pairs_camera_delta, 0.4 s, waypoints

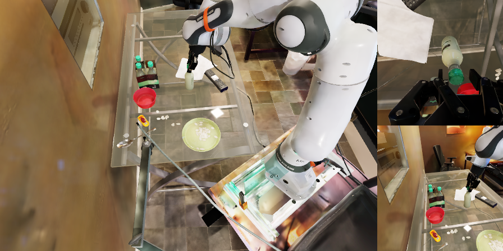R 4 -295 1056, -27 51 82, 1 85 -53, 53. Camera 898, 0 -53 -85

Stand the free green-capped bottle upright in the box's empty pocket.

position x=-1 y=-3 z=-1 rotation rx=+0.2 ry=-0.2 rz=+0.1 grip=-53
